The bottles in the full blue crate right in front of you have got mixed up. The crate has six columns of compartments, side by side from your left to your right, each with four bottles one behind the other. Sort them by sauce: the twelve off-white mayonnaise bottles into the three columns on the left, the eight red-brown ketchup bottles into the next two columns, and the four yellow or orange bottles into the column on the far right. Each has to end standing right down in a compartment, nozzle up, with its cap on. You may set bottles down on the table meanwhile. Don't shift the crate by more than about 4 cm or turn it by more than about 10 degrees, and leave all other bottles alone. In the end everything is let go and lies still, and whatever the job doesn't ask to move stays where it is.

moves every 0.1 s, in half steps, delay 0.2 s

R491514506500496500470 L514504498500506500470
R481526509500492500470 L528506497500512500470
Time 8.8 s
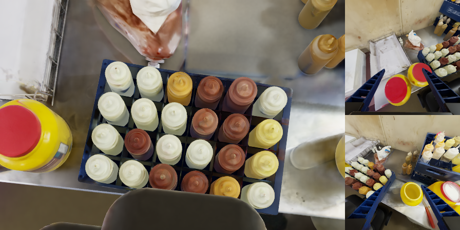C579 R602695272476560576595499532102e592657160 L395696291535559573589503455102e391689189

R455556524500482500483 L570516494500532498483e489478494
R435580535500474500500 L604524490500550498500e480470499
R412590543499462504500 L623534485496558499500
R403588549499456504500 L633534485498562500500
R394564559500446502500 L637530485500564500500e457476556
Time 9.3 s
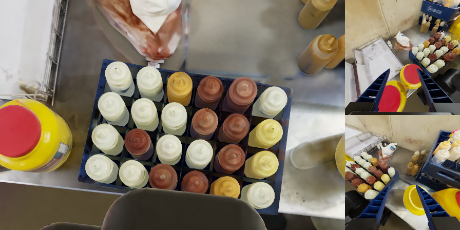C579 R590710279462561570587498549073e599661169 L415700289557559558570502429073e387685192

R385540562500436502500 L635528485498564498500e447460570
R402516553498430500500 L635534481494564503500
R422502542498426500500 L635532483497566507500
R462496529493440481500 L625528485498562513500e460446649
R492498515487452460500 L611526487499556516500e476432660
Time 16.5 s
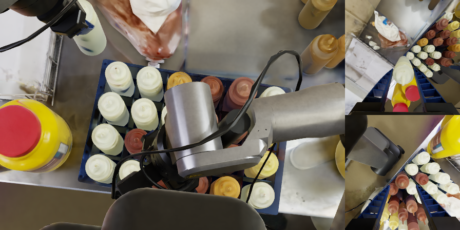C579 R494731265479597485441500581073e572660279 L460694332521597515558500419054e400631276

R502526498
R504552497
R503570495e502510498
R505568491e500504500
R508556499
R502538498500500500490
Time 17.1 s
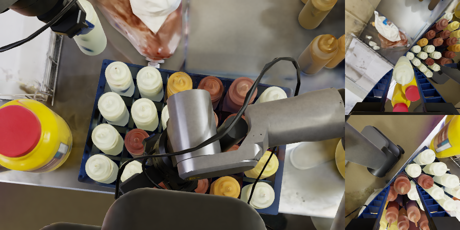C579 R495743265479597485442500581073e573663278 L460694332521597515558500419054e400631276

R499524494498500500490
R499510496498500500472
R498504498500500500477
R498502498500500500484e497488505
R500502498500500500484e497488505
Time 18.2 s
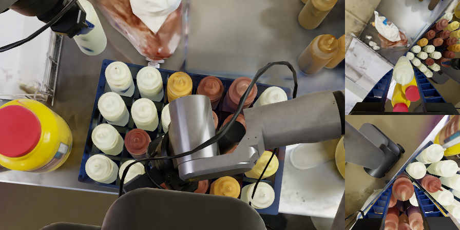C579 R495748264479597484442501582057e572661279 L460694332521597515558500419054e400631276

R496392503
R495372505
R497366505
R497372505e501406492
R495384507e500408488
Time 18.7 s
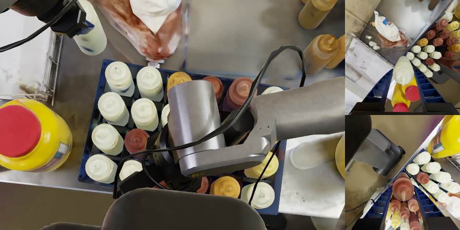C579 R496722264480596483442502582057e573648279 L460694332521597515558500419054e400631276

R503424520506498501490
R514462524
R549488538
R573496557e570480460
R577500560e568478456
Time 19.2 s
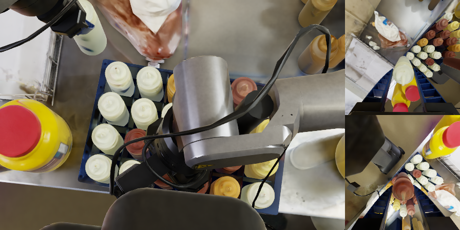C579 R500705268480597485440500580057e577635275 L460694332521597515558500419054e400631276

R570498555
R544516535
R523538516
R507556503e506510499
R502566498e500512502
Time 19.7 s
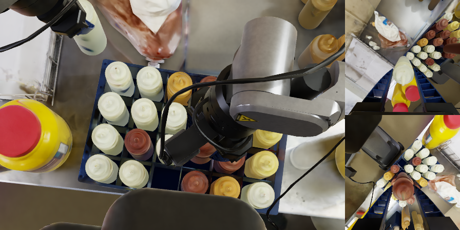C579 R514709279479597486441500581057e588634269 L460694332521597515558500419054e400631276

R504550497
R501532496
R497514496
R497504496
hold
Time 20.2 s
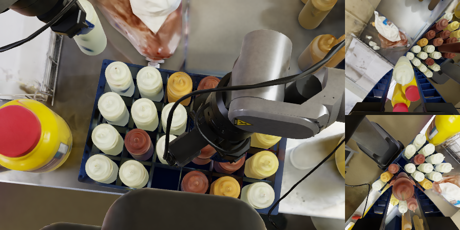C579 R515720279480597485442500581057e589637269 L460694332521597515558500419054e400631276

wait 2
R497510496
R497522494
R499532494
R499538496
R500552498
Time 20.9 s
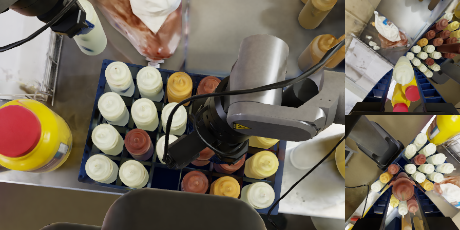C579 R514723279479597486441500581057e588640270 L460694332521597515558500419054e400631276

R500564498
R501574496
R501580494
R501568494
R501552494
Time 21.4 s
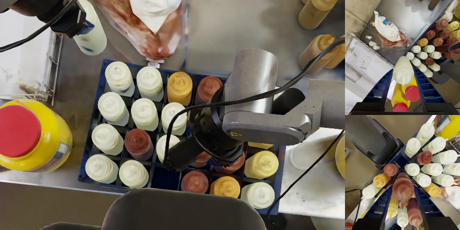C579 R514740279479597486441499581057e587648272 L460694332521597515558500419054e400631276

R500532498e502532498
R500520498e504526497
R498510498498502502516
R500506500500500502516
R500502502500500500512
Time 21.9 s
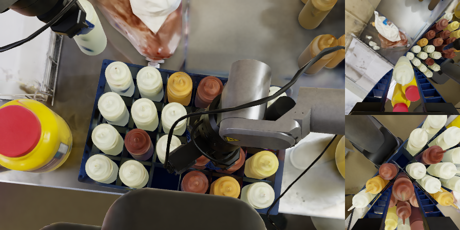C579 R514748278479597485442500581060e587654272 L460694332521597515558500419054e400631276

hold
hold
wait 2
R502486498
R502470498
R501434504
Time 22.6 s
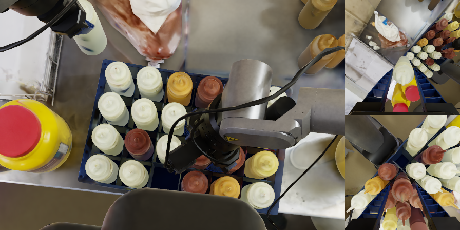C579 R514747278479597484442501581072e588652272 L460694332521597515558500419054e400631276

R501406504
R517422495
R536448484
R568476458
R588492443
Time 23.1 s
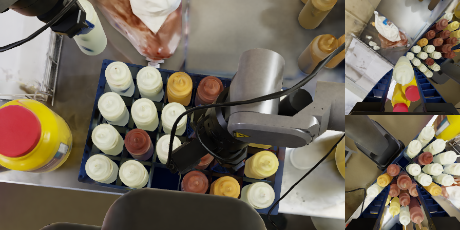C579 R520730275479597485442500581072e595644264 L460694332521597515558500419054e400631276

R602502430e586488396
R605502427e581484381
R587500439
R567500454
R538504473
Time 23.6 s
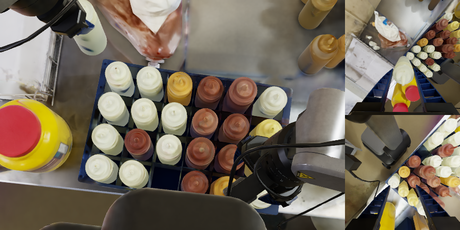C579 R541730260479597485441500581072e609640246 L460694332521597515558500419054e400631276

R520508484
R507530495
R504550497
R499542492
R499528494
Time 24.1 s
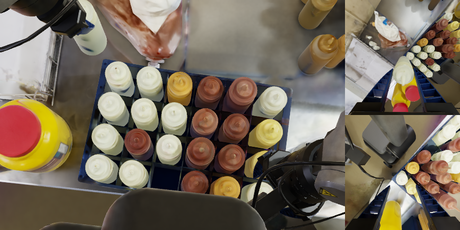C579 R547736257479597486441500581072e613639237 L460694332521597515558500419054e400631276

R500514498
R500506498
hold
hold
R500514500
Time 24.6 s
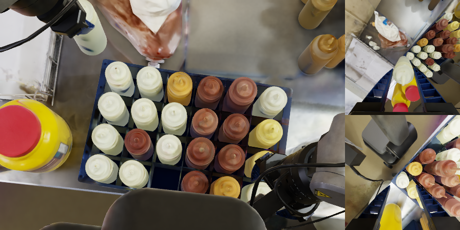C579 R547739257479597485441500581072e613643240 L460694332521597515558500419054e400631276

R500526498
R499550496
R499568496
R501566492
R501556492
R499538494498500500491
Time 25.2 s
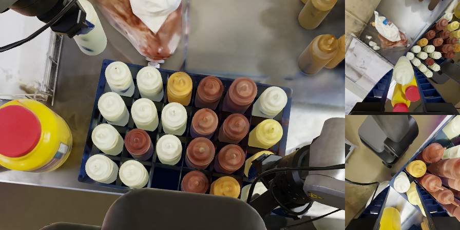C579 R547753257479597486441500581072e612649242 L460694332521597515558500419054e400631276

R499522494498500500491
R500510498500500500472e501516496
R500504500500500500476e503512493
R500502500500500500487
R500502500500500500486
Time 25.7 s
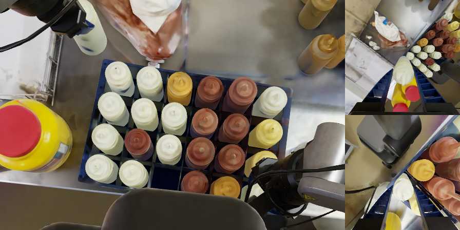C579 R547757256479597485441500581055e612653243 L460694332521597515558500419054e400631276

R500502500500500500487
hold
R500484500
R500468500
R498428502
R501396506
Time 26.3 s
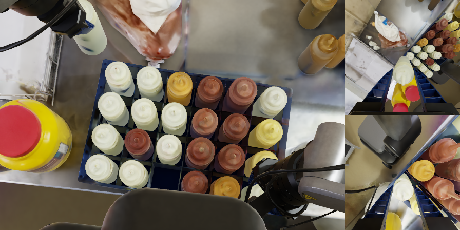C579 R547754256479596484442501581055e612650241 L460694332521597515558500419054e400631276

R499376508
R502368510
R500366510
R498366513e500452462
R473392519506500499490e493482507
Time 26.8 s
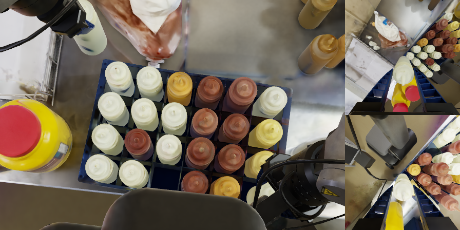C579 R546723254479596482442502581055e613637237 L460694332521597515558500419054e400631276

R447420523506500501490
R408458522
R385484526
R370496520
R368498520
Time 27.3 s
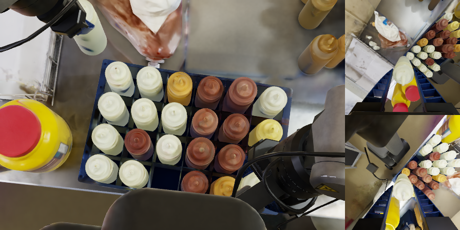C579 R526707260479597485443500582055e601634252 L460694332521597515558500419054e400631276

R373498519
R377496519e379480577
R405498514e404470547
R433498513
R467508508
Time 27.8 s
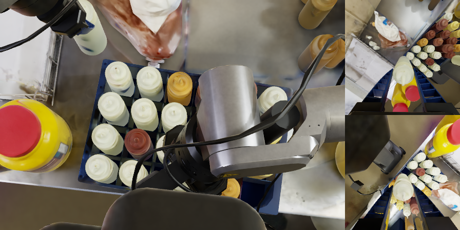C579 R499706264478596484442500581055e580636274 L460694332521597515558500419054e400631276

R487516504
R498552500e494506503
R498584498e493524507
R505586495
R503574493
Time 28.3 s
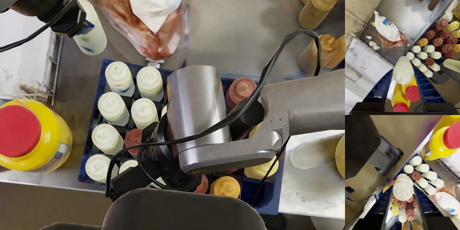C579 R494716266478597486442499581055e573637278 L460694332521597515558500419054e400631276

R501548494
R501530494
R498512498
hold
hold
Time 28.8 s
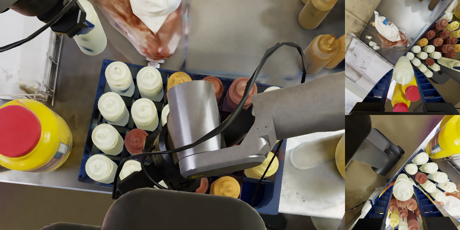C579 R495728265479597485441500581055e572643279 L460694332521597515558500419054e400631276

hold
R496510499
R495522495
R499532494
R499536496
R500552498
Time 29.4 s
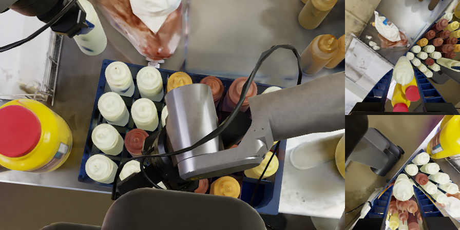C579 R494732264479597485441499581055e571646280 L460694332521597515558500419054e400631276

R502564498
R503574495
R501578496e495568497
R503568493e497564494
R503554491
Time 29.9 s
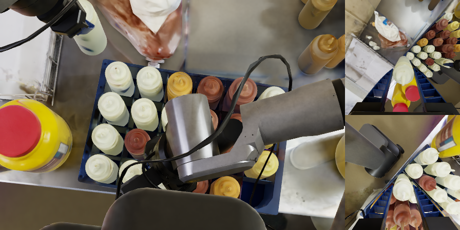C579 R494748265478597486441499581055e569655280 L460694332521597515558500419054e400631276

R499534496
R500520498
R500510498500500500518
R500506500500500500518
R500502500500500500513
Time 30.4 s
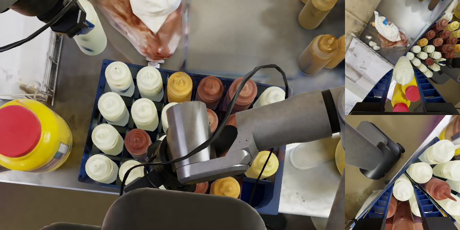C579 R494756264479597485442500581065e569663280 L460694332521597515558500419054e400631276

hold
hold
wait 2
R502486498
R500472498
R505438503
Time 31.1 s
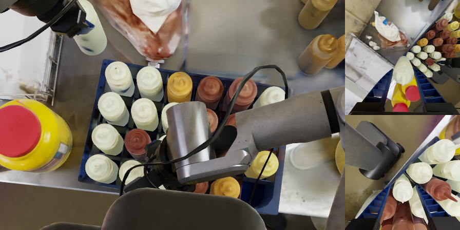C579 R494756263479597485442500581072e570661279 L460694332521597515558500419054e400631276

R511412504
R537424504
R563446499e574472471
R598474490e601490450
R613492485
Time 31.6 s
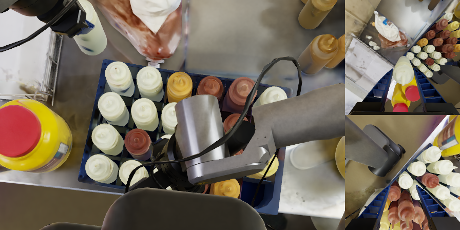C579 R502740263479597485441500581072e579653276 L460694332521597515558500419054e400631276

R613500485
R599500485
R567500489
R541500493e534500462
R518500497e517506481
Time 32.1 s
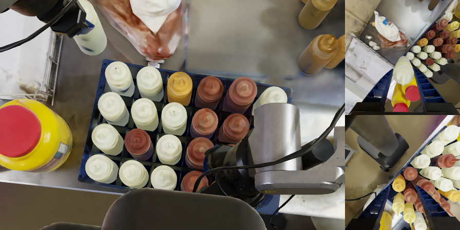C579 R526739260479597485441500581072e600649261 L460694332521597515558500419054e400631276

R506500499
hold
hold
R502512500
R502526500
R499550496
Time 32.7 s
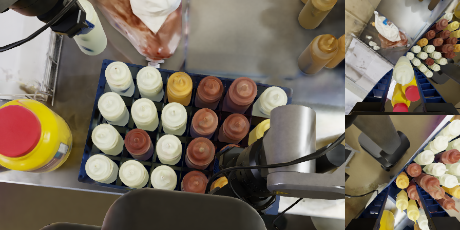C579 R529740260479597486442499581072e603650258 L460694332521597515558500419054e400631276

R499568496
R501566492
R501556494
R499538496498500500491e497536496
R499524496498500500491e499528496
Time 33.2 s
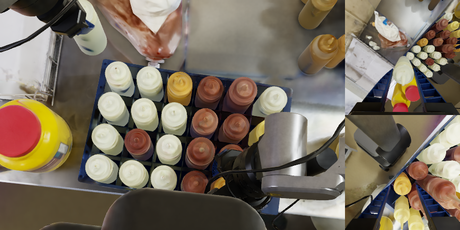C579 R529754260479597486442499581072e602657258 L460694332521597515558500419054e400631276

R498510498500500500472
R498504500500500500476
R500500500500500500486
R500500500500500500486
R500500500500500500486
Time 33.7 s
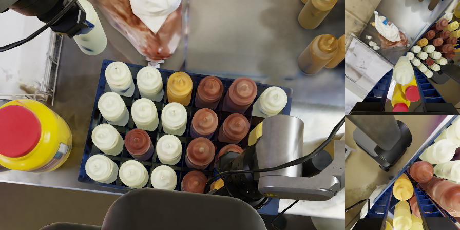C579 R529757259479597485442500581055e602660258 L460694332521597515558500419054e400631276

hold
R500484500
R500468500
R499426504
R499394504
R497378509
R498374511e509436484
R500406510e508456486
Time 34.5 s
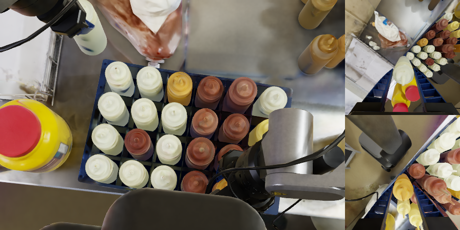C579 R529737258479596483442501582055e604651256 L460694332521597515558500419054e400631276

R502442510
R531474501
R554492497
R573498490
R583498488
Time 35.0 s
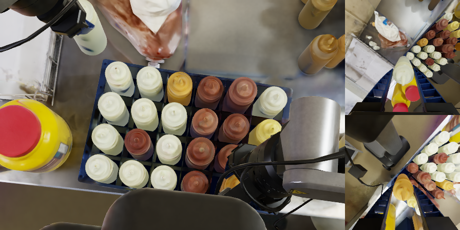C579 R534724258479597485441499580055e608640248 L460694332521597515558500419054e400631276

R559508492
R532518495
R511522496
R504522497
R500512500
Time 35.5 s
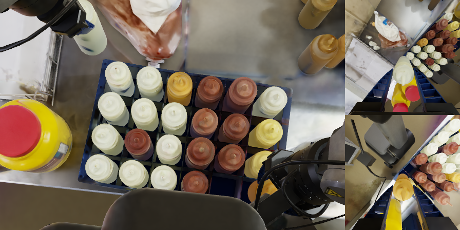C579 R547726256479597485441500581055e614636234 L460694332521597515558500419054e400631276

R498504498
hold
hold
R495510497
R491522495
R493532493
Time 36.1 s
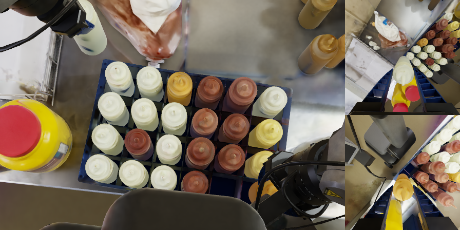C579 R547729256479597486442499581055e614638235 L460694332521597515558500419054e400631276

R497536494
R499550496
R500564498
R499574494
R499578492
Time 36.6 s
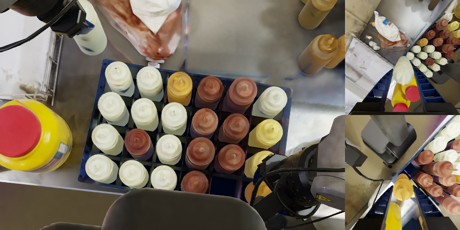C579 R546740256479597486441499581055e614644238 L460694332521597515558500419054e400631276

R499566492
R499552492e497548505
R497532496e498536500
R497520496
R500510502500500500518
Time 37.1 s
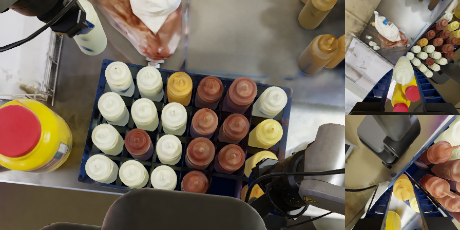C579 R546755255479597485442500581055e613654241 L460694332521597515558500419054e400631276

R500506502500500500518
R498502500500500500513
hold
hold
hold
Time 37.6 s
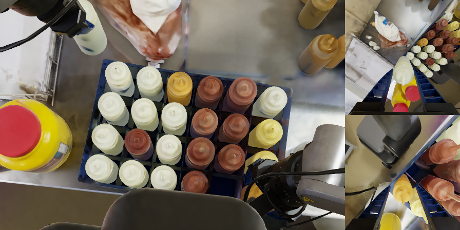C579 R546757256479597485442500581072e613655241 L460694332521597515558500419054e400631276

hold
R500482500
R500464500
R493424509
R486390513
R451388535
R421402548
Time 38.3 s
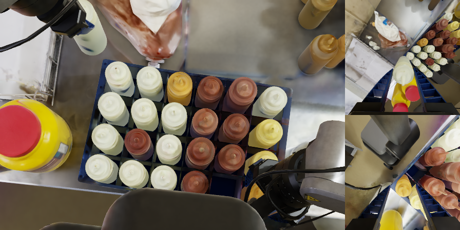C579 R544742255479596483442501582072e611652245 L460694332521597515558500419054e400631276

R388440558504496501500e432534613
R375476564e406546626
R366508559
R370526559
R371538554
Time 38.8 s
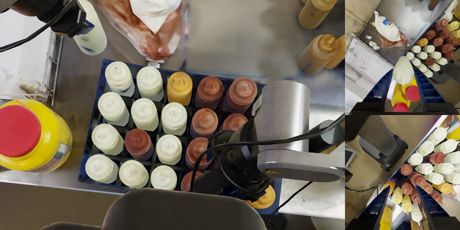C579 R517731268479597485442500582072e594654265 L460694332521597515558500419054e400631276

R371544554
R384528548e380502547
R392510545e390484535
R427500539
R453500524
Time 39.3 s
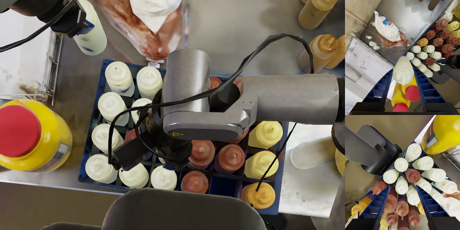C579 R486739281479597484442501581072e567661280 L460694332521597515558500419054e400631276

R480500512
R492498503e492486503
Re498486502
R503498504
hold
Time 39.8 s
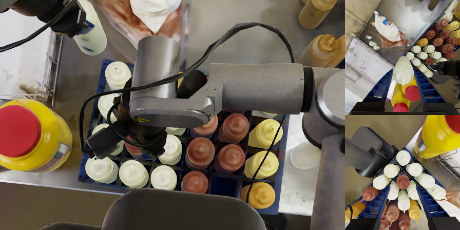C579 R480738284479597485442500581072e557659283 L460694332521597515558500419054e400631276

hold
hold
R500512502
R500526502
R502552500
R502570498
